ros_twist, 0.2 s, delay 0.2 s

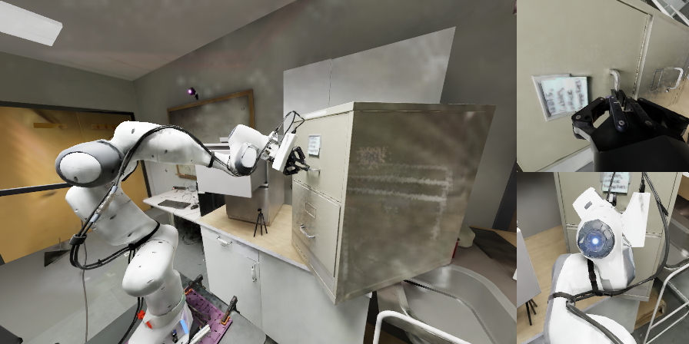R 484 -354 541, 67 -59 -46, -34 31 -89, 10. Camera -182 -539 686, 82 53 -23, 53 -84 -4

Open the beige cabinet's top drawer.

twist: {linear: {x: -0.131, y: 0.124, z: 0.000}, angular: {x: 0.03, y: 0.01, z: 0.01}}
gripper: {position: 0.000}
